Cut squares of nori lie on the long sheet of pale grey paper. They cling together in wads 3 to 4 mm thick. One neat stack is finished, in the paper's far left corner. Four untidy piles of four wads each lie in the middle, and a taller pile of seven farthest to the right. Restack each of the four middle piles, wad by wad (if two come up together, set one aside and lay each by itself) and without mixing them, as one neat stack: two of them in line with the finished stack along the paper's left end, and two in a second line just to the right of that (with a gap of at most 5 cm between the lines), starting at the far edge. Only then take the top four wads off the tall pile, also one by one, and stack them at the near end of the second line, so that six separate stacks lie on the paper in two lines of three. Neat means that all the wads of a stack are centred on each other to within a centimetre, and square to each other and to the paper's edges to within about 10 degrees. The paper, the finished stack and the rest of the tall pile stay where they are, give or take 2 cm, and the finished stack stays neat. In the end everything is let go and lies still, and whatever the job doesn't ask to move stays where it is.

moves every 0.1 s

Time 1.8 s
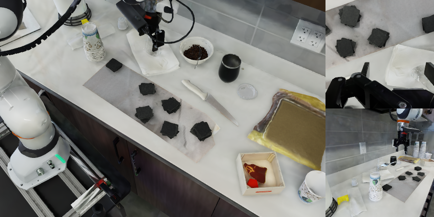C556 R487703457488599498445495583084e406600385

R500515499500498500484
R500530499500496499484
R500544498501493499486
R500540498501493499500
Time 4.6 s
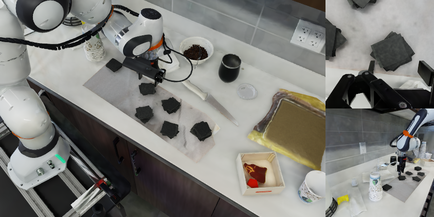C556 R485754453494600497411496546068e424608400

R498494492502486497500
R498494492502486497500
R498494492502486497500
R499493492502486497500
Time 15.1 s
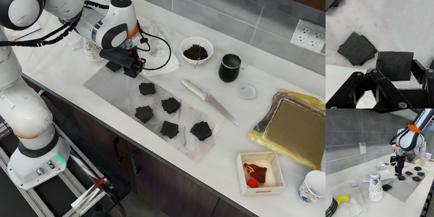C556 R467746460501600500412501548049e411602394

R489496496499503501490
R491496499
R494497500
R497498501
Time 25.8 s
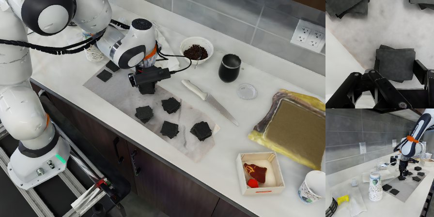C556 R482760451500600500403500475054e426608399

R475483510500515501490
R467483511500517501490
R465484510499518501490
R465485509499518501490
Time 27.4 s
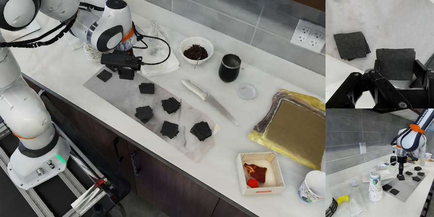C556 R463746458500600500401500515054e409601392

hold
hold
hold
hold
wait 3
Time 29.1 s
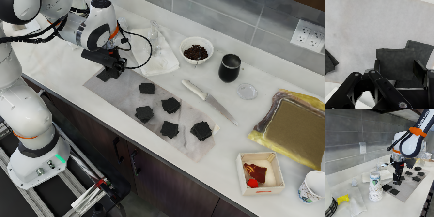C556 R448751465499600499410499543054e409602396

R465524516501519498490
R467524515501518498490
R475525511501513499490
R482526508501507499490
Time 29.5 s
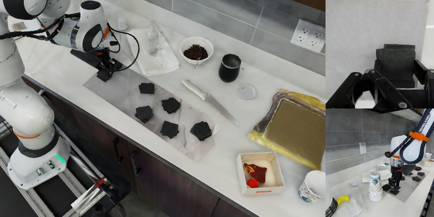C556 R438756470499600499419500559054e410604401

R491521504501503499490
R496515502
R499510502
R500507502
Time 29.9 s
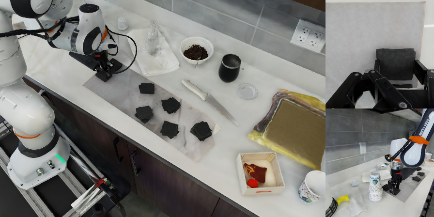C556 R436760470499600498421500562054e412605404

R500506503
R500506503
R499506502
R499505501
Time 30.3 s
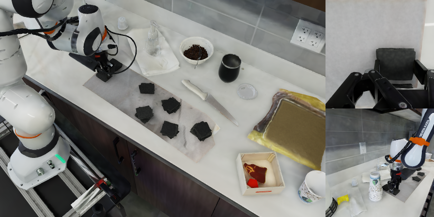C556 R436761471500600499421500561054e412606405

R499503500
hold
hold
hold
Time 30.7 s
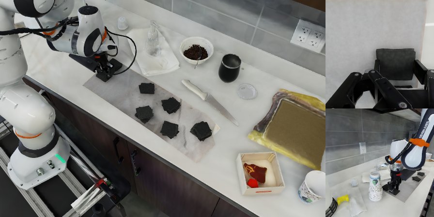C556 R435762471500600499421500561054e413606405

R501499500500500500514
R501500500500500500512
R501495499500500500523
R502491499500500500517
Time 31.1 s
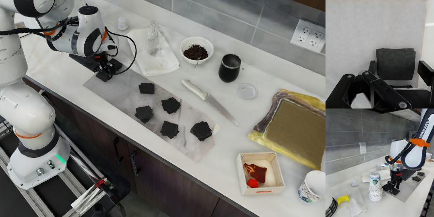C556 R436762471500600500421500561072e413606405

R514485494500496500509
R526479489500491500500
R538481483500488500500
R545484478499486501500
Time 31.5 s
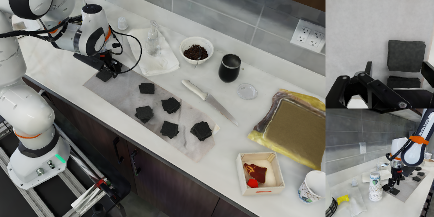C556 R442758469501600501417501555077e413605402

R546489476499486501500
R545493477498485502500
R544495478498485502500
R544496480499485502500
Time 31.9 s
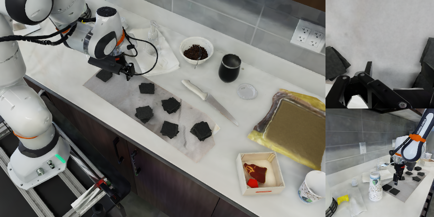C556 R457757463502600501410502544077e415605399

R544497481499485502500
R544499481499484503500
R543502482499484503500
R540504484499486503500
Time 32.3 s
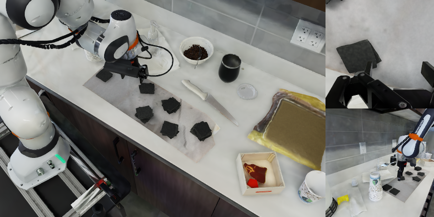C556 R470756457503600501405502530077e419605398

R530505488499489503500
R525507491499490503500
R520508493499491503500
R519508493499491503500
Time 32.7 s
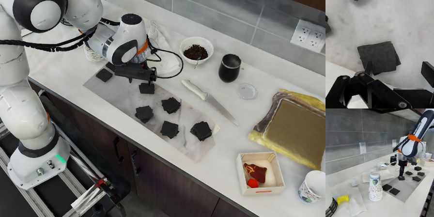C556 R477758454503600500402502522077e423607398

R517507494499492503500
R515506494499493503500
R512505495499495503500
R510506496499494503500
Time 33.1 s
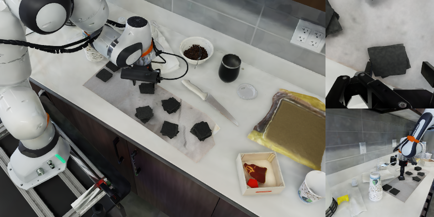C556 R481759453502600500402502517077e426608399

R508507496499493502500
R507508497499492502500
R507508497500491502500
R507506497500493502500
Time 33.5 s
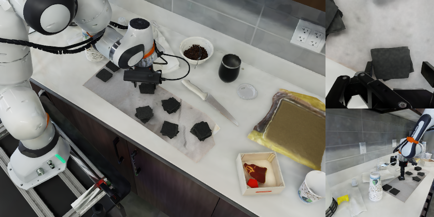C556 R482761452501600500401501512077e428609400

R507504498500495501500
R505502499500496501500
R504501500500497501500
R504501500501497501500
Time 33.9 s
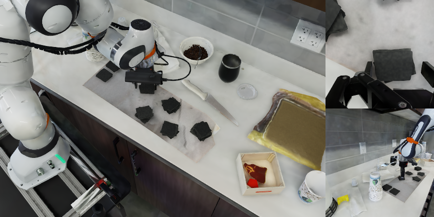C556 R483762451501600499401501511077e428609400

R504501500501497501500
R503501500
hold
R499500502
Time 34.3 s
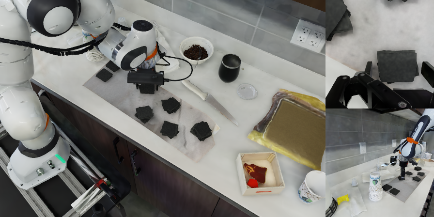C556 R484762451501600500400501508077e429610400

R498500502
R498499502
hold
hold
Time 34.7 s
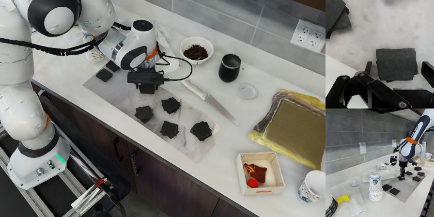C556 R484762452500600500400500508077e430610400

hold
hold
R500500499499500500460
R500500499499501500460
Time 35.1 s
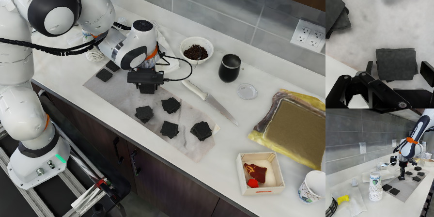C556 R484762452500600500400500508069e430610400

R500500499499501500460
R500499499499501500460
R500495499499500500460
R500492499500500500460
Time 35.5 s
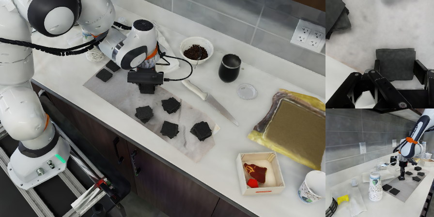C556 R484762452500600500400500508054e429610400

R488486506500508500460
R475480513500516500460
R474481513500516499490
R466480516500517499490
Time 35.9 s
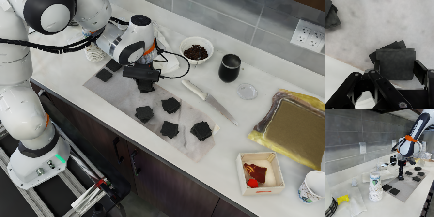C556 R480759456499600500402499519054e426608400

R463481514500517499490
R462483512500517500490
R468485507500514499490
R469475507499518499490
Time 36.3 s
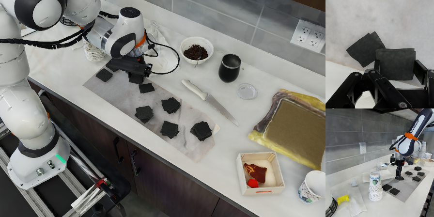C556 R472755461499600500406499533054e421606399

R468465508499523499490
R474469505500518499490
R481476502500512499490
R487487496500507499490
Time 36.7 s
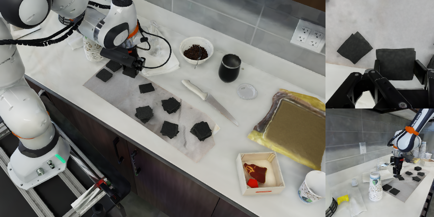C556 R466748464500600500412500547054e414604396

R491495493500504500490
R492498494
R493499495
R495498496
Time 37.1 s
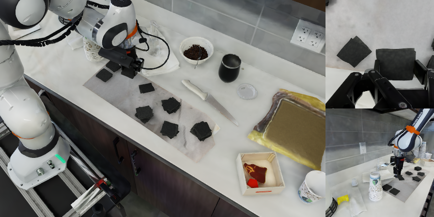C556 R465748463499600499413499549054e413603396

R496497498
R498497500
hold
hold
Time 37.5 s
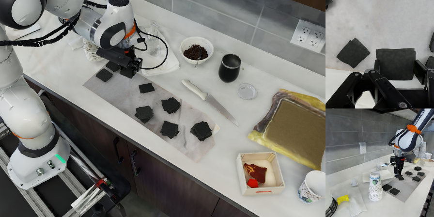C556 R464747462499600500413500549054e412602395

hold
R502502500
R502502500
R501502500
R501502501
R501502501
R501502501
R501502501
R501502501
R501502501
R501501501
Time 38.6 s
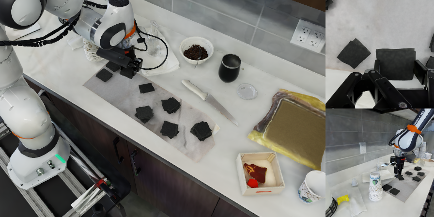C556 R464747462499600499413500549054e412602395

R501501502
hold
hold
hold
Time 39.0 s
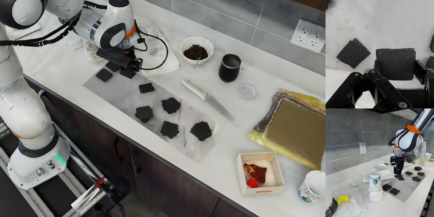C556 R464747462499600500413500549054e412603395

hold
R489503504500502499490
R478507507500503499490
R467510509500505500490
R461512509500506500490
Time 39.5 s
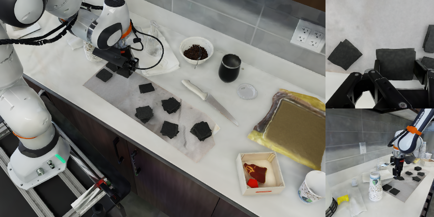C556 R459749465499600500414499551054e412603396

R459513508500506500490
R459513508500507499490
R459514507499507499490
R460514507499507499490
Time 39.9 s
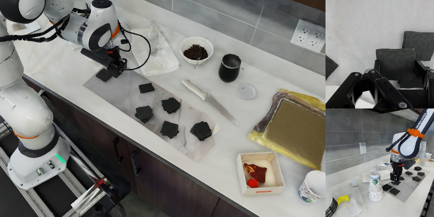C556 R447753468499600500417499556054e411603398

R462516506499506499490
R464517506500506499490
R474519503500505499490
R482519501500503499490
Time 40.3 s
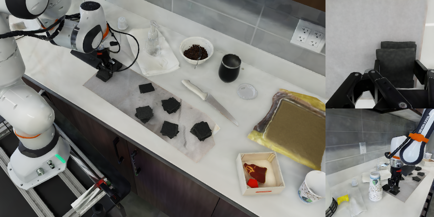C556 R437758471500600500420499560054e411604402

R490514499
R495508498
R498504498
R500500498
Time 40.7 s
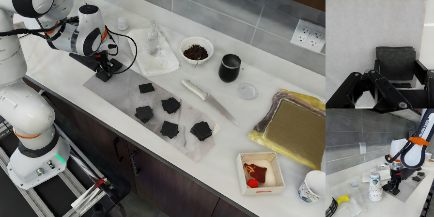C556 R436761471499600500420499560054e412606404

R500499498
R500499498
R500499498
R500499498
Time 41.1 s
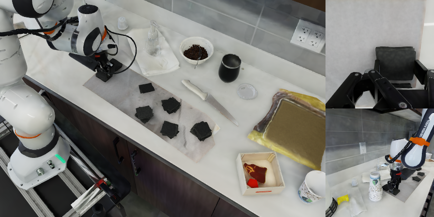C556 R436761471500600500420500560054e412606404

R500499498
R500499498
R500499498
R500499498
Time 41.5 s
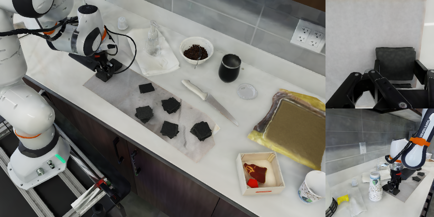C556 R436761471500600500421500561054e412606404

R500500498500500500514
R501500499500500500512
R502495499500500500522
R502491499500500500516
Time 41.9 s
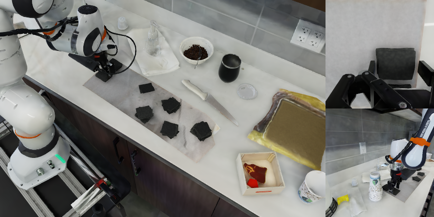C556 R436761471500600500421500561072e412605404

R514485494500494500507
R525480489499487500500
R536483483499480501500
R541487481499477501500
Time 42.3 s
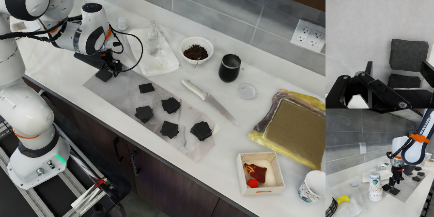C556 R443757469502600501414501551075e412604401

R542493480498476502500
R541497480498476502500
R542499482498476503500
R543499485499475503500
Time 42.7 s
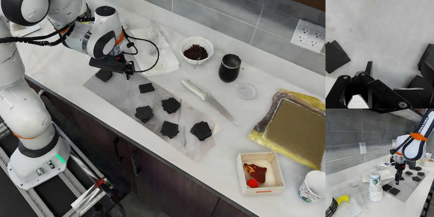C556 R456755462502600501405502530075e414604398

R544499487499475503500
R544501488499475503500
R543508488498476503500
R540513490499477503500
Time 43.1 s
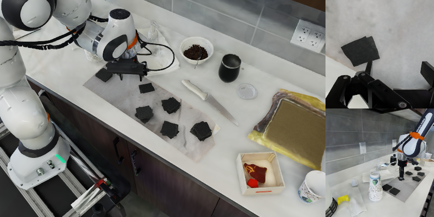C556 R469754456503600501400503507075e417604396

R532515493499481503500
R528516496499484503500
R525515498499485503500
R523513499499486502500
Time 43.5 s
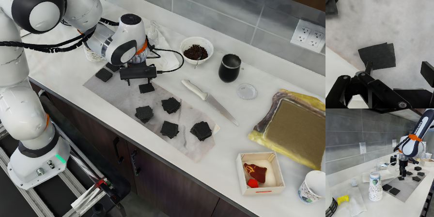C556 R476757453502600500400502492075e423606397

R521512499499488502500
R519511500499490502500
R515509501500492502500
R513510501500490502500
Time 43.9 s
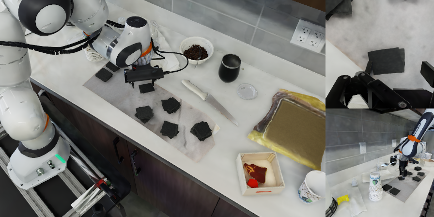C556 R480759452501600500401501485075e426608398

R511511501500488502500
R511513502500487501500
R510513503500486501500
R509511505500490501500
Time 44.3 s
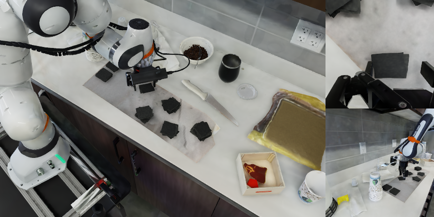C556 R481761451501600499403501475075e428609398

R508509505500493501500
R507507506501495501500
R507506505501496501500
R506505505501497501500
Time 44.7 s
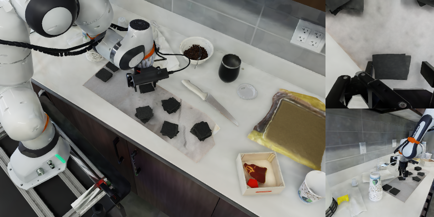C556 R482762451501600499404501472075e429609399

R506505505501497501500
R505505505
R503504504
R501502503
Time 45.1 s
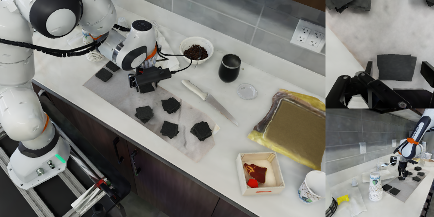C556 R483763452500600500405500470075e431610399

R499501502
R499499501
R498498501
R499498500
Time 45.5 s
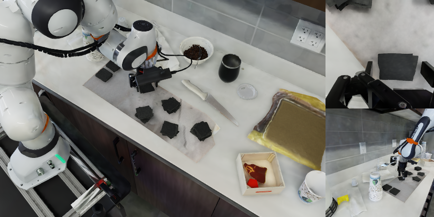C556 R483763452500600500405500469075e431611399

R499498500
R499498499
R499498499
R499498499
R499498499
R499498499
R499498499
R499498499
R499499499
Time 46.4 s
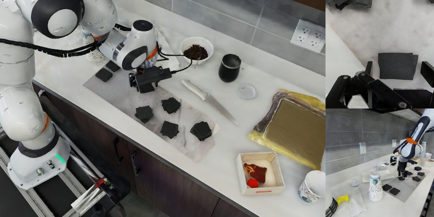C556 R483763453500600500405500470075e431611399

R499499499
R498500498
R498500498
R498500498499500500460
R499500499499500500460
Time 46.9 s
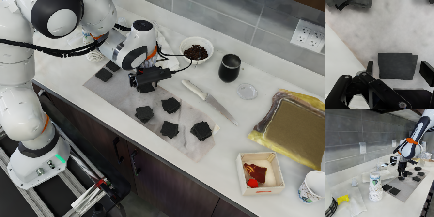C556 R483763452500600500405500470068e431610399

R499500499499500500460
R499500499500500500460
R499496499500500500460
R499492499500500500460
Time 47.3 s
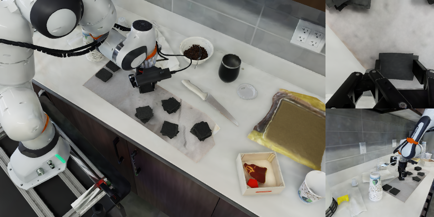C556 R483763452500600500405500470052e430610399

R487486505500508500460
R474482510499516501460
R474484509499516501490
R467484512499517500490
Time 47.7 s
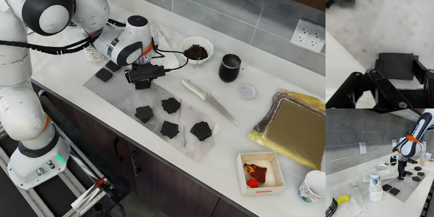C556 R478759455500600500402500480052e426608398

R465485511499518500490
R465486510499518500490
R472489508499515500490
R472478508499518500490
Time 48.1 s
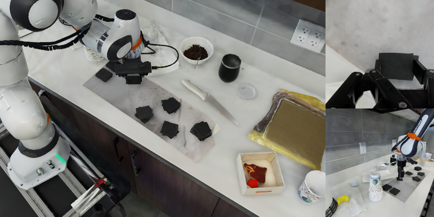C556 R469756458500600500400500495052e419605397

R471468509499523501490
R478472507499519500490
R485479504500512500490
R492489500500507500490
